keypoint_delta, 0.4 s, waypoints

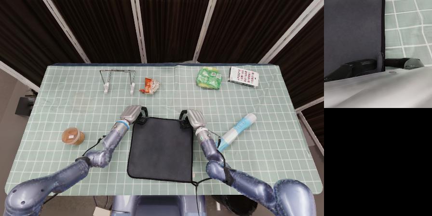R 90 744 227, -71 70 2, 7 5 100, 9, tips 6 104 98, -6 119 134, -12 84 79, -28 86 69, -45 90 61. L -78 744 242, 70 70 -8, 8 4 100, 9, tips -8 100 104, 11 117 140, 15 85 83, 32 86 77, 51 89 73. Camera 751, 0 93 38, 100 0 0

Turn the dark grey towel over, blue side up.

R492459509502501525500496508 L492458504499499510501504527
